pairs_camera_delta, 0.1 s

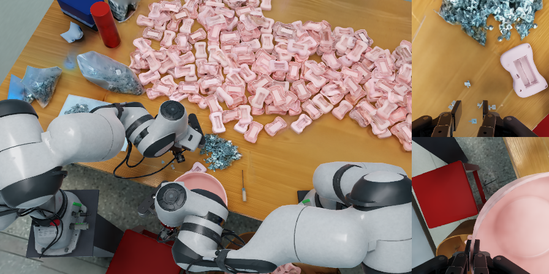R -94 284 1123, -5 42 91, 64 -68 35, 7. L -111 60 1314, -4 39 92, 34 87 -35, 33. Camera 1292, 1 -39 -92

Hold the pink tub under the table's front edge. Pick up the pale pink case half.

R: position x=-59 y=+50 z=-20 rotation rx=-2.8 ry=-7.4 rz=-16.1 grip=-7 | L: position x=+11 y=+8 z=-4 rotation rx=+0.0 ry=-1.3 rz=-4.3 grip=+41
